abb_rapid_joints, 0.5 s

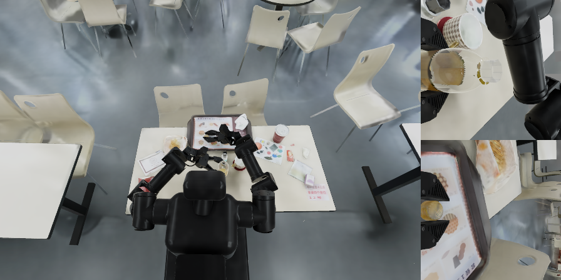R joints -31 -16 28 -70 -5 17 54, 582 13 26, 30 82 -49, 94 -34 0, 30. L joints -20 25 -38 -108 4 28 -68, 324 -98 84, -17 -87 -47, -98 19 0, 55. Camera -172 -34 1351, 48 1 -88, 2 -100 -1
T_ROB_R: MoveAbsJ [-31.3,-16.4,28.0,-70.3,-5.5,16.8,53.6], vmax, fine, tool0;
T_ROB_R: g_MoveTo 29.8;
T_ROB_L: MoveAbsJ [-20.3,25.2,-37.8,-108.4,4.4,28.0,-67.5], vmax, fine, tool0;
T_ROB_L: g_MoveTo 54.9;

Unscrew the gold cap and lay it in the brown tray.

T_ROB_R: MoveAbsJ [-30.0,-18.4,27.0,-75.9,-6.5,20.3,53.6], vmax, fine, tool0;
T_ROB_R: g_MoveTo 92.2;
T_ROB_L: MoveAbsJ [-20.7,26.3,-36.6,-111.2,5.3,30.2,-68.4], vmax, fine, tool0;
T_ROB_L: g_MoveTo 107.7;
